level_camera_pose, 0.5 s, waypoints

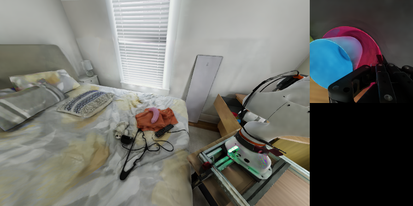R 1013 806 704, 5 97 25, -33 26 -91, 2. Camera 693, 2 56 83, 100 -3 0
R753701426505597525467526409002

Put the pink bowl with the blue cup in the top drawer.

R754704426506596526468527409000
